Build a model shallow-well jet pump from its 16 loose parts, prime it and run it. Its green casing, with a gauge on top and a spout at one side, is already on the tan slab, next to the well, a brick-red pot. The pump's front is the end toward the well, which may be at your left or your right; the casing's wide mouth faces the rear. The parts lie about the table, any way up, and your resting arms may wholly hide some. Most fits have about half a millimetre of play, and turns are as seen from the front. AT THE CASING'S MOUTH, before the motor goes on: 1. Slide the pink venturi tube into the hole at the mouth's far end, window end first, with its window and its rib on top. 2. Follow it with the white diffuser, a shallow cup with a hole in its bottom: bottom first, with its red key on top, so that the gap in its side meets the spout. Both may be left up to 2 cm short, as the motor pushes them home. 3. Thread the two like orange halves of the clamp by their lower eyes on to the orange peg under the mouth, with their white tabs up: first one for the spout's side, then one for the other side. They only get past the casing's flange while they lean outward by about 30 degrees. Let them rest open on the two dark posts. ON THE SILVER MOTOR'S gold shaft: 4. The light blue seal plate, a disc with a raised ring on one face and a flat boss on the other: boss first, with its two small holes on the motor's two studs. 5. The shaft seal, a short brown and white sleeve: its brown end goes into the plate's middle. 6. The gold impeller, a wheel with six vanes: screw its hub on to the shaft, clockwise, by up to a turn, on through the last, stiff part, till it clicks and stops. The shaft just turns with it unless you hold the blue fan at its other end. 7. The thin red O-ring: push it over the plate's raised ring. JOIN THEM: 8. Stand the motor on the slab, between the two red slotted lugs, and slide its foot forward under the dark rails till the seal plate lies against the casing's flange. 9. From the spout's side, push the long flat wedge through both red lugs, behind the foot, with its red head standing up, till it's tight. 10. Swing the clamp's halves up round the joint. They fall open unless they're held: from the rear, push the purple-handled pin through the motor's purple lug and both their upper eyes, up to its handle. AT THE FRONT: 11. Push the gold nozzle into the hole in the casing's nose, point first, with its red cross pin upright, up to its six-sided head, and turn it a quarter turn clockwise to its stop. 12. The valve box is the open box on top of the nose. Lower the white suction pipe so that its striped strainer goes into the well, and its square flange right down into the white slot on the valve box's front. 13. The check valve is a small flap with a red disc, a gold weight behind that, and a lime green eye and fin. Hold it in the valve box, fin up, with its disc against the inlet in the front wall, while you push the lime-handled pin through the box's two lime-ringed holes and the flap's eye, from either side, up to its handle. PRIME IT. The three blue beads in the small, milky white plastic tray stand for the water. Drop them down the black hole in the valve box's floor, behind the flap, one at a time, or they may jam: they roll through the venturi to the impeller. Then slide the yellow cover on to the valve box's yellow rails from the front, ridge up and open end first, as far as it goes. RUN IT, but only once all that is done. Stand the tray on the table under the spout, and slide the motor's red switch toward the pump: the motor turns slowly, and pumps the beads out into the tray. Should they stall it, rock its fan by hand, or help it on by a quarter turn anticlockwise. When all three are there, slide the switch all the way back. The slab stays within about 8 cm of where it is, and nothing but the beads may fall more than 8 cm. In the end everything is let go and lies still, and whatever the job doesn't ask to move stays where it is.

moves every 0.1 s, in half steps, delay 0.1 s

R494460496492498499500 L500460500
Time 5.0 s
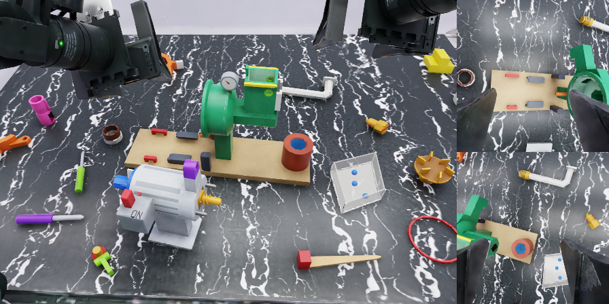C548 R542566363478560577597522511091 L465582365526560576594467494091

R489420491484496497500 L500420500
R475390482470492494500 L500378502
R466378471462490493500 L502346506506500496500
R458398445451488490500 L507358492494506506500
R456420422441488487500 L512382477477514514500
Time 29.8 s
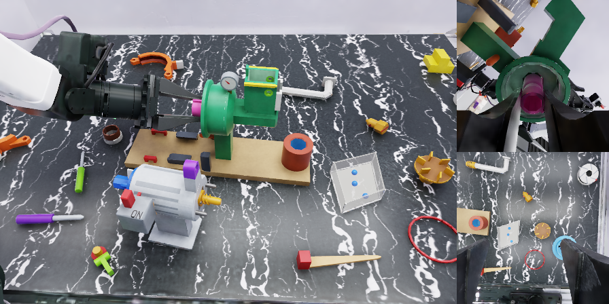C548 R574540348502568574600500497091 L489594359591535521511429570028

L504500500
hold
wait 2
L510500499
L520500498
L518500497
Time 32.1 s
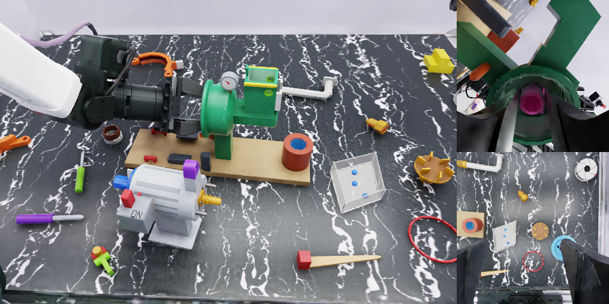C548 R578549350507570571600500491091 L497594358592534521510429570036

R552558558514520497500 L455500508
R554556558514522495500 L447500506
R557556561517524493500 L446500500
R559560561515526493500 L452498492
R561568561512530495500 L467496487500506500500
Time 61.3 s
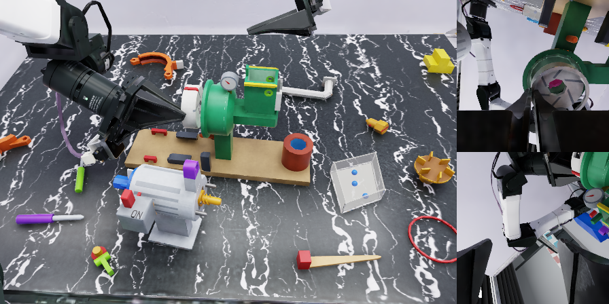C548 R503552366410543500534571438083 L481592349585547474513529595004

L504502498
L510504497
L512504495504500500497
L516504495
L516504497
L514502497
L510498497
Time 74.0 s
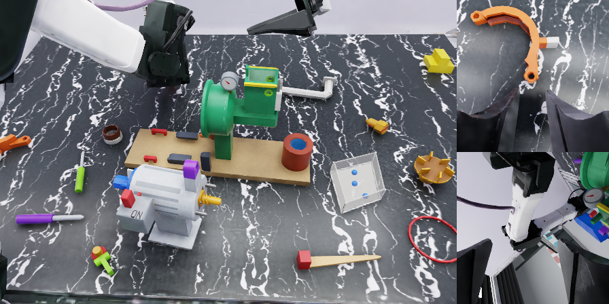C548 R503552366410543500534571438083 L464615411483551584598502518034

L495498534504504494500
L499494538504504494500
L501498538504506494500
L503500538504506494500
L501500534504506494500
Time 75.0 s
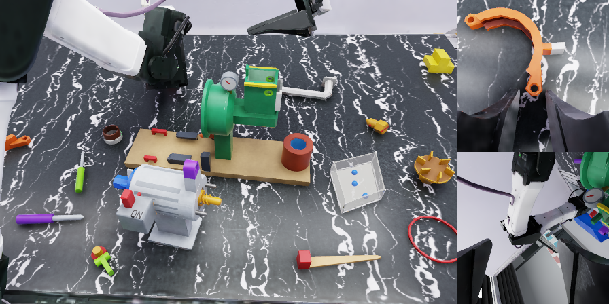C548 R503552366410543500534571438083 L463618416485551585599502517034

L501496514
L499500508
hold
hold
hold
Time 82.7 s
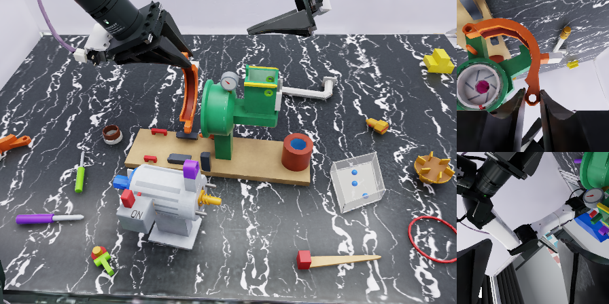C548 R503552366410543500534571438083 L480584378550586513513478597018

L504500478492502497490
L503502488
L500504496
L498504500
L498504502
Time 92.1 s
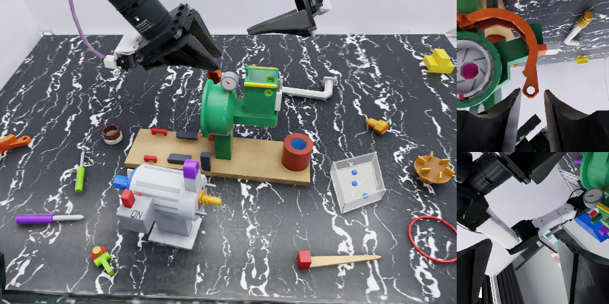C548 R503552366410543500534571438083 L491584377555584498512494599030

L468462493
L479480488
L489494485
L495496488
L497496492
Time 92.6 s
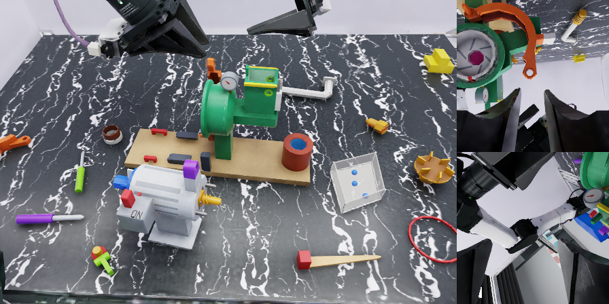C548 R503552366410543500534571438083 L487579377554584498512495599030

L496494494
L496494496
L496494496
L498494498
L498494500
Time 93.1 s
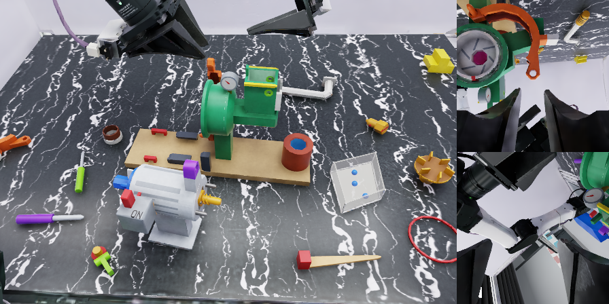C548 R503552366410543500534571438083 L487579377554584497512496599030

L498494500
L498494500
L498494500
L498494500
L498494500
L500494500
L500494500
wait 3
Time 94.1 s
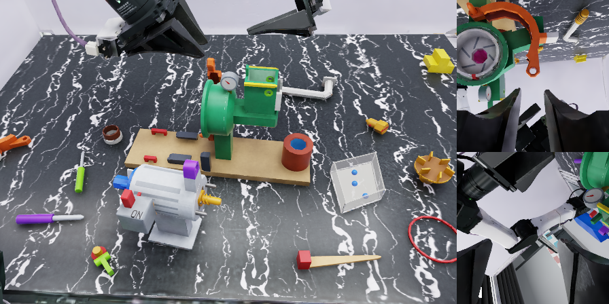C548 R503552366410543500534571438083 L487578377554584498512495599030

hold
R492476471516498501500
R482452444532494503500
R482446424548492502500
R480436418562492503500
R482454424570492506500
R487480437570494504500
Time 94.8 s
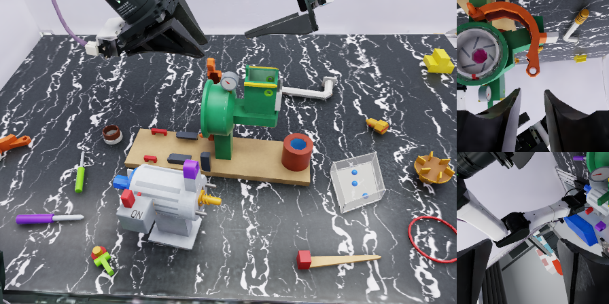C548 R501546353409541505535582454083 L487578377554584497512495599030

R488504451570494504500
R485514457570494504500
R485516459572494504500
R485514459576494504500
R485512461578496506500
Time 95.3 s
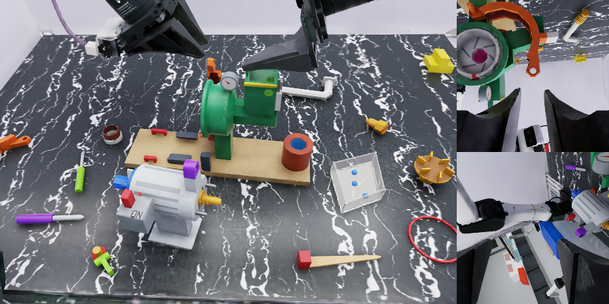C548 R500551341408538512536592484083 L487578377554584497512495599030

R487516463578496506500
R487520467578496506500
R486522469578496508500
R484526473578496508500
R484528473578496508500
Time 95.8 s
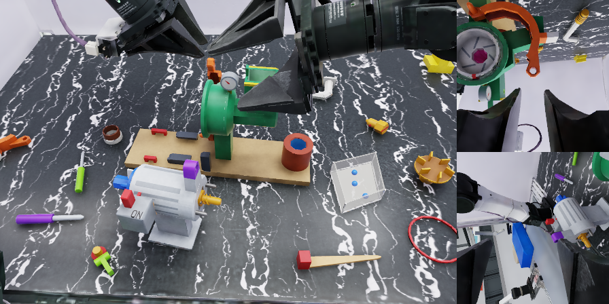C548 R499559331407532518535592516083 L487578377554584497512495599030

R484526475578498508500
R484526477579498510500
R484526477579498510500
R481526480579498512500
R479528482579500512500
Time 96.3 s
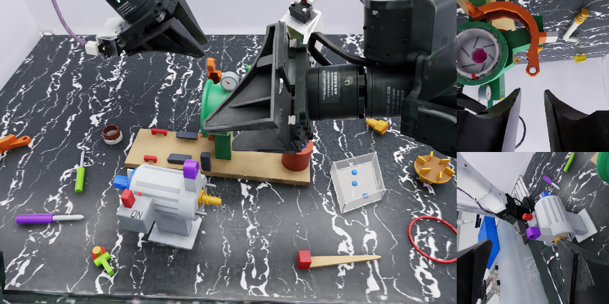C548 R497572321405523521531579552083 L487578377554584498512495599030

R479528484579500514500
R479526490577500514500
R478524500569502513500
R479516506561504513500
R479506508553504514500
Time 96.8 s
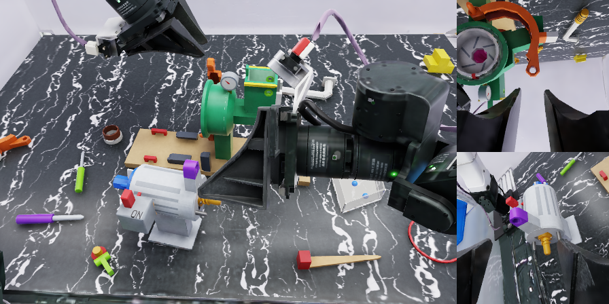C548 R494584315403515521526558577083 L487578377554584498512495599030

R481496511547504514500
R483492513539504513500
R487492511533504513500
R489494509529504510500
R490498505525504510500
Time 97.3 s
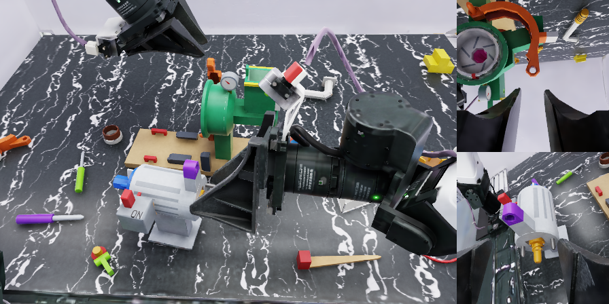C548 R491587315403508522523545586083 L487578377554584498512495599030

R490500505525504508500
R492500503523504508500
R496496506519504508500
R498490506515504507500
R498486506511504507500
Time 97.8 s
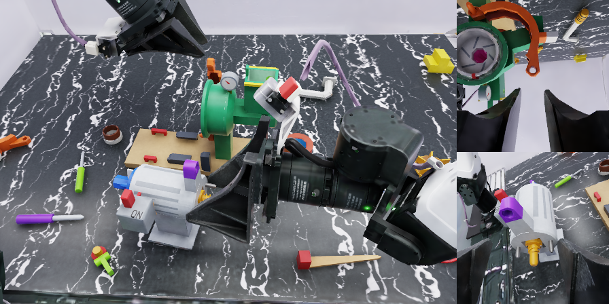C548 R489589315402505522522538590083 L487578377554584498512495599030

R500488504509504507500
R500492504508504505500
R500492504506504504500
R500496504504504502500
hold
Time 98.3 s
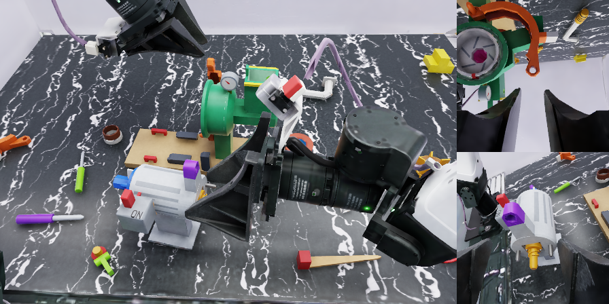C548 R489588316403502522521536591083 L487578377554584498512495599030

hold
hold
hold
hold
hold
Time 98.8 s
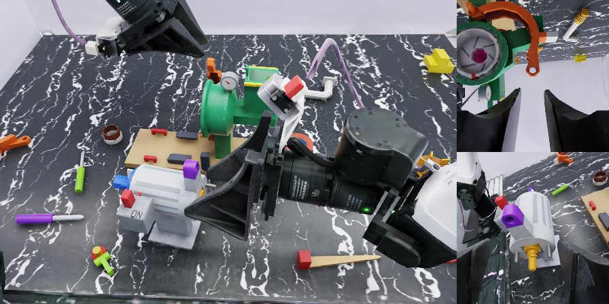C548 R489587316403501524523535591083 L487578377554584498512495599030

R490510501
R480518504
R473520508500502500500
R477506510
R477484514507502509500
R474472518509502511500
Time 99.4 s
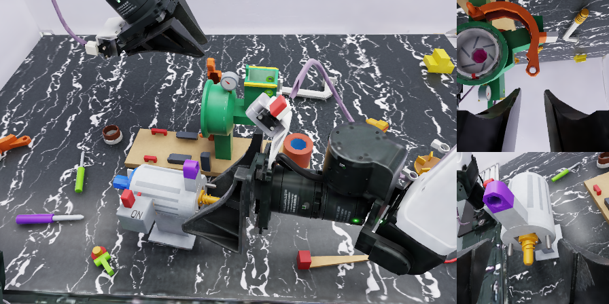C548 R488595315403507523524537590083 L487578377554584498512495599030

R470474520509502511500
R471480518507502509500
R471480518507502509500
R473482516507502509500
R477476516507500509500
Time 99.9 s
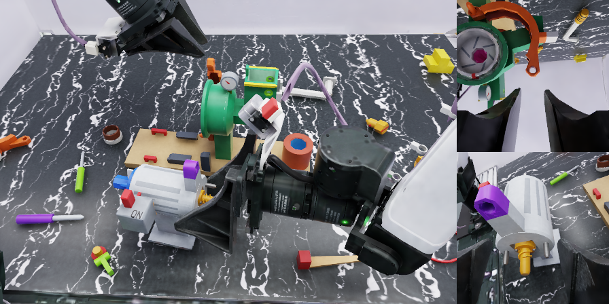C548 R485596316403505524525536590083 L487578377554584498512495599030

R481474515505500508500
R485472513505500508500
R485472513505500508500
R487472511505500508500
R487474511505500508500
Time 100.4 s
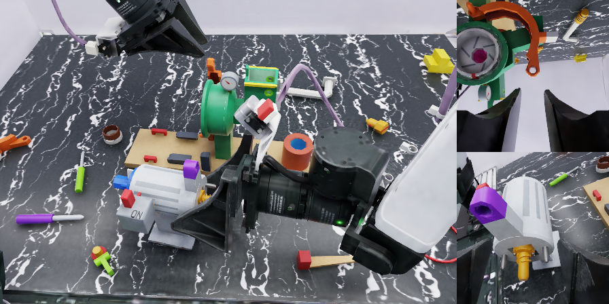C548 R484596317403504525524536590083 L487578377554584498512495599030

R489478511506500506500
R493486508
R498496504
hold
hold
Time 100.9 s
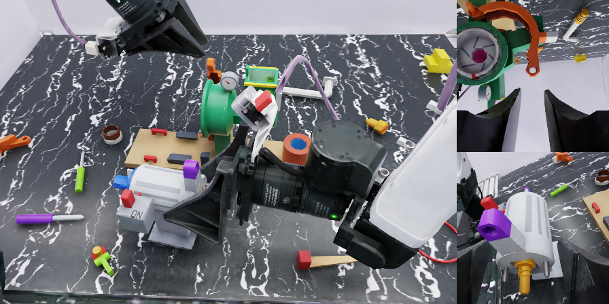C548 R482593318403501525523534591083 L487578377554584498512495599030

R500502500498500500460
R500502498498500500460
R500502500500500500460
R500502500498500500460
R502502500498500500460
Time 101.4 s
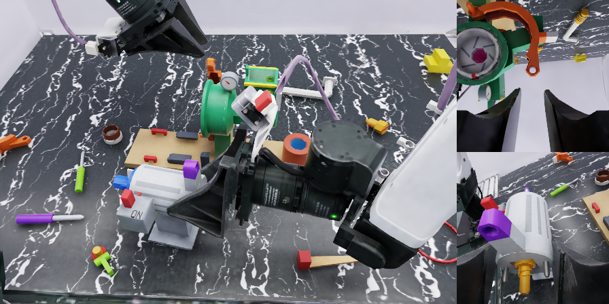C548 R482593318403501525523534591062 L487578377554584498512495599030

R500502498498500500460
R500490500
R502476500
R502464502
R502452500
R502454500
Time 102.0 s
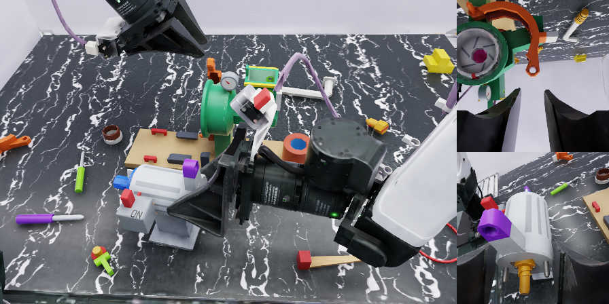C548 R482592318403504524524535590062 L487578377554584498512495599030

R500458502
R498460504505500508490
R496460506507500509490
R496460506507500511490
R496460506507500511490
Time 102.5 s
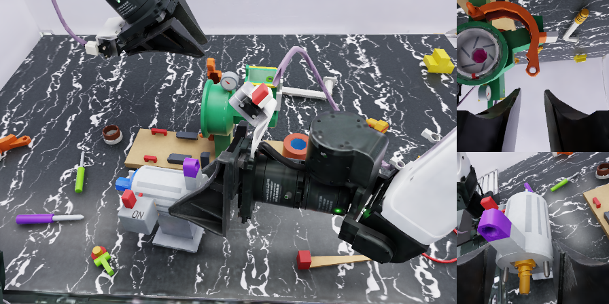C548 R483592317403506524525536590062 L487578377554584498512495599030

R498460506507502511490
R498462504507502511490
R498462504507500511490
R496464504507500511490
R496468504507500511490
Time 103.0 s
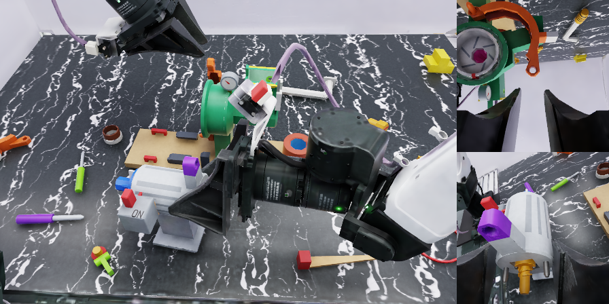C548 R483591317403506524525536590062 L487578377554584498512495599030

R496472506507500509490
R496478504505500508490
R498480504506500506490
R498484502504500506490
R500490502
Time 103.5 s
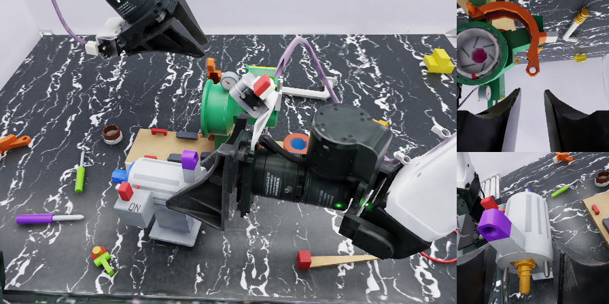C548 R482588318403503525524535590062 L487578377554584498512495599030

R500494500
hold
hold
hold
hold
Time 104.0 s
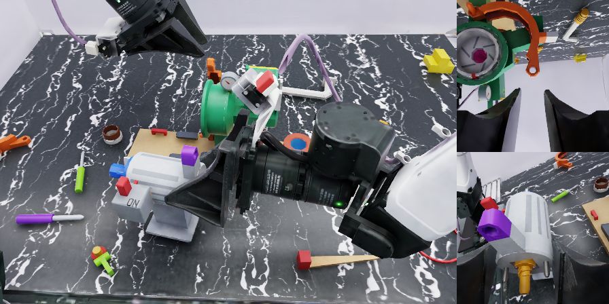C548 R482587318403501525524535591062 L487578377554584498512495599030

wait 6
R513494489498512500490 L468502497508508505500
R524486478498524500490 L438504493517514509500
R532484470498530498490 L421506490521518512500
R549490464494540496490 L405508484529524516500
R559510471491548491490 L403502480535532519500
R553536490487544485490 L429500480529530516500
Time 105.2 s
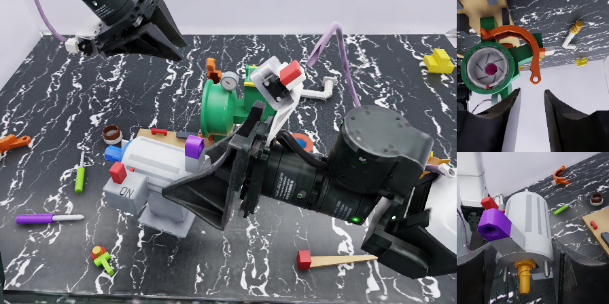C548 R486575312407492537532534588062 L474580377550587502520487597030

R560544499485550481490 L427504482531534518500
R566546505486556479490 L423512482530536522500
R582546504486564479490 L411518479530542526500
R588538501487566481490 L405516480532544529500
R595542518489568481490 L407516483532548529500
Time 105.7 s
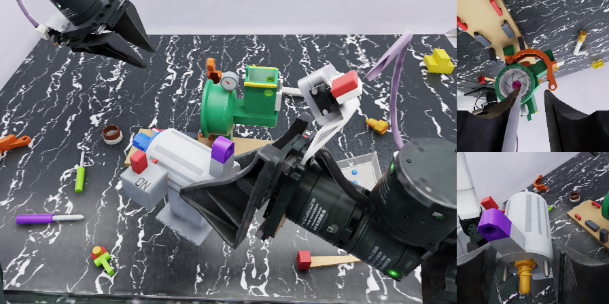C548 R494570308418492557550538578062 L462581375542590507537476590030

R602552532490572477490 L411518479530550530500
R609562545490572473490 L415520479528554530500
R611564547490572471490 L415520479526554532500
R612566553490568469490 L419520482522554532500
R610566555492564469490 L423518482520552532500
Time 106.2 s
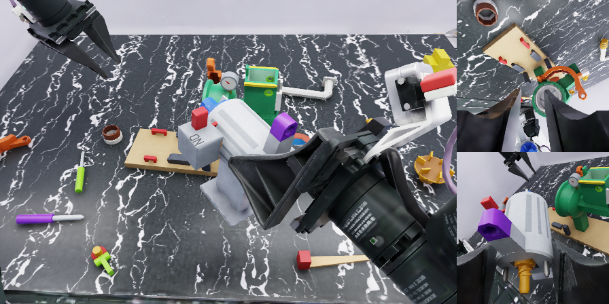C548 R511565313448493585575545549062 L445584374530595512564471571030

R587568543493548467490 L441514485516542525500
R579566544493544467490 L443514483512540523500
R580570550493542465490 L443514483512540523500
R572570548493538465490 L447512486510536521500
R572566552493536467490 L445514486508538523500
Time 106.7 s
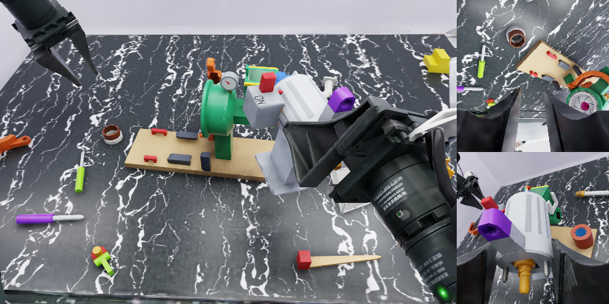C548 R527565323475495597585546524062 L436587372521597512581476553030

R570566556493532467490 L447514488508538523500
R564568555491530467490 L449514488508538523500
R557570561489524467490 L447516488506538523500
R547572562487518467490 L445518488504540522500
R535572561487512467490 L447516490504538520500
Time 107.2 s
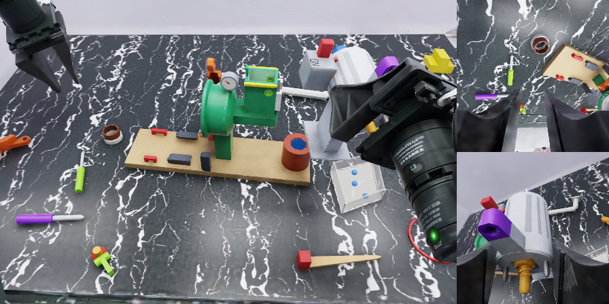C548 R541564334498494600588546504062 L429589371515598511591482536030

R525570568484506469490 L446518492502540520500
R514562571486498475490 L447522490500540520500
R508552573487494481490 L451524490498538520500
R494540578491486485490 L451528490496540520500
R475526582493478489490 L451530490494540520500
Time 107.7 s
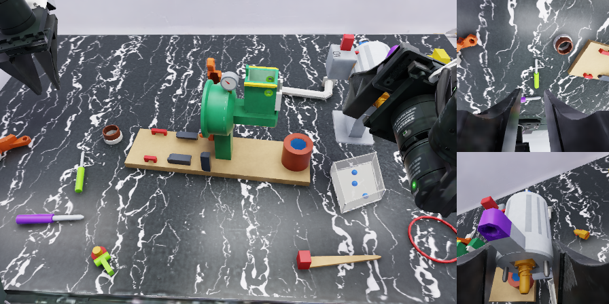C548 R551572349510500599593537491062 L421590370508599511599491514030

R463512581496472494490 L453532490494538520500
R447496584500464496490 L451538490490540519500
R435488583504458498490 L451540490488540519500
R432490579504458498490 L452540494489538517500
R426492576504454498490 L450542492486540519500
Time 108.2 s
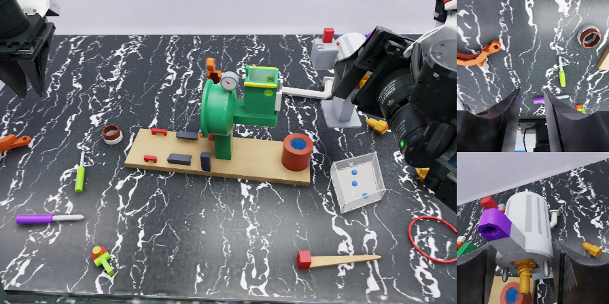C548 R547574365496503600594535503062 L414592369501600508600500493030

R420494572504450496490 L448542492486544519500
R429494559504454498490 L455540490487538517500
R425494558504452498490 L455542490485540517500
R421496556504450498490 L452544492483542517500
R432496549504458496490 L458540493483538513500
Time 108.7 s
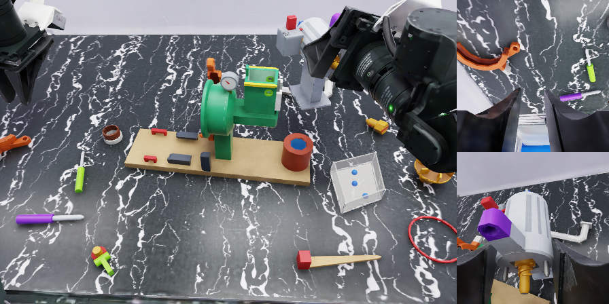C548 R536574377472503596590535525062 L407596368494600504596507472030

R430500551504454496490 L457542491481540513500
R426504550504452496490 L457544489479542514500
R438504543504460498490 L463538489483536513500
R436510549504458498490 L463542487479538512500
R434514549504456498490 L463542487477540510500
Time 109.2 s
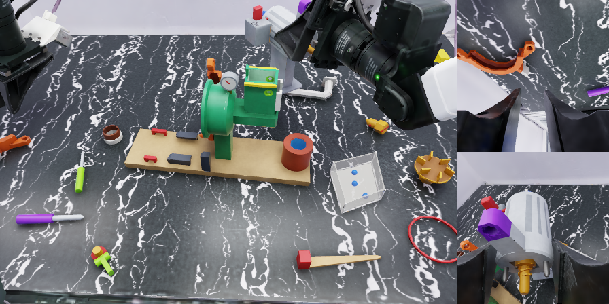C548 R525574386450503587581536546062 L402599367489599498587509452030

R440512547504460498490 L465540489479536510500
R444520554504460498490 L467542487477536508500
R446530552502458496490 L469542486477538508500
R448532554502460496490 L471542486477536508500
R447544556500456496490 L473548484473540508500
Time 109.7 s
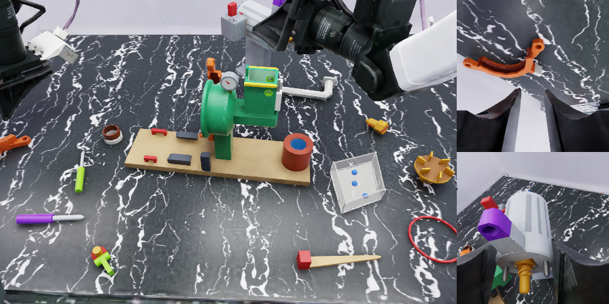C548 R514575398431500573568535564062 L398603367484599493576507435030

R448556552498452496490 L477552484471544508500
R457552535496460496490 L481546486473538506500
R458560521494456494490 L487536487479526506500
R457566507492452493490 L489524487486516505500
R450562502492446493490 L493518487490510503500
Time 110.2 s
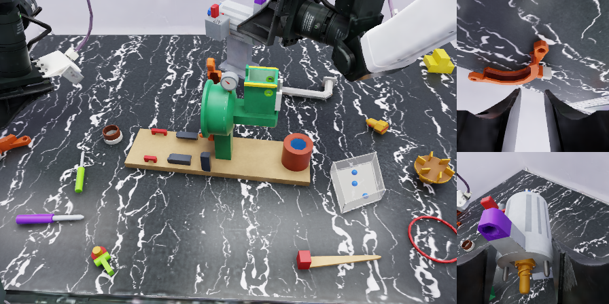C548 R506579406415497553550532581062 L395608366481597487564503423030

R450568498491448493490 L495518488492508503500
R463570489485458493490 L495518488492506503500
R469570486483464493490 L497516488492504503500
R475566486481472492490 L498510494
R477562490481476492490 L498506498
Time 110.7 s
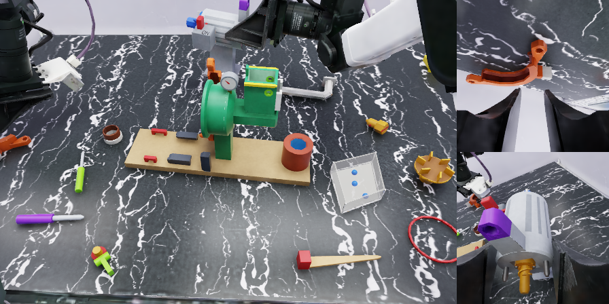C548 R499583407405496530527527592062 L394609365479596485562501421030

R479564490481482492490
R485568493479488492490
R489572493479492492490
R490574495479496492490
R490570497478498494490
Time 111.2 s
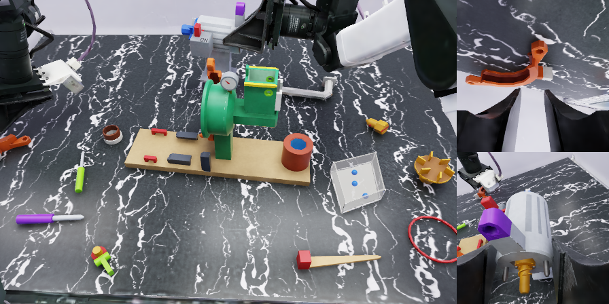C548 R498585406403497522520527594062 L394610365478596484561501421030

R492562497480500494490
R492554499480500494490
R492548499482500495490
R492548497482500495490
R492546499482500495490
R494546500482500495490
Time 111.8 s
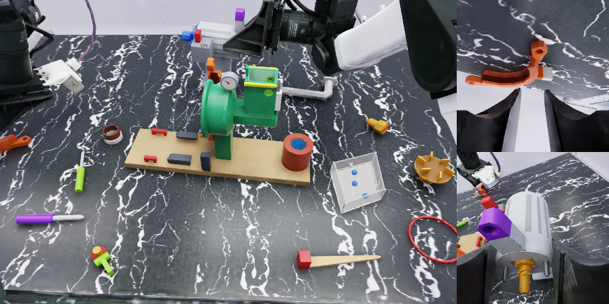C548 R498588406402498522520529594062 L394610365478596484561501421030

R498538500484500495490
R498526500488500497490
R498510500
R498504498
R498504498
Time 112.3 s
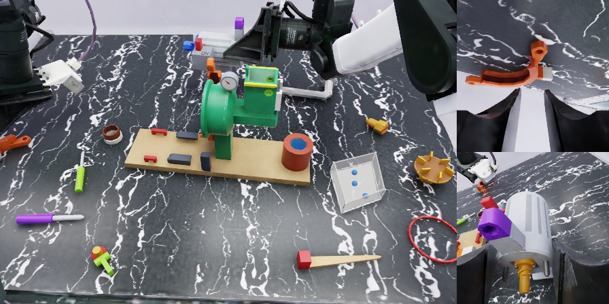C548 R498592406402500522521534592062 L394610365478596484561501421030

R498504498
R498504498
R498504498
R498504498
R498504498
R498504498
R498504498
R498504498
R500504498500500498515 L496516496
R500504498500500498515 L491534491
R516504497498502498514 L487544491
R532506497 L484544497
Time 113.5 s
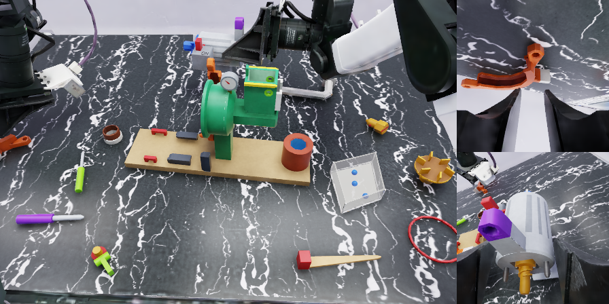C548 R497592406402500522521534592075 L394613363479596481561498421030

R544506495 L484536505506500500500
R543506491 L483526509508500501500
R547504490 L485516509508500501500
R547498490 L487508509506500500500
R545492488 L487504509
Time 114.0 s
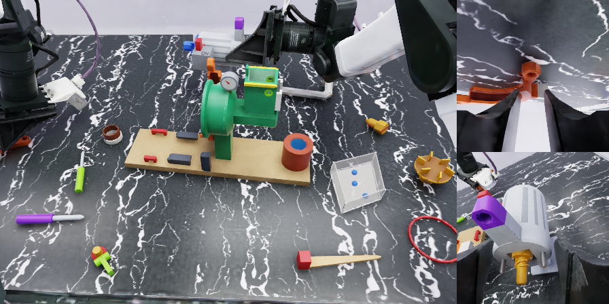C548 R500594406403501523522535591075 L394618362479596482561499421030

R541490485 L487502507
R539490485 L490502505
R541492485 L490502505
R537494485 L490502505
R531494486 L494502504
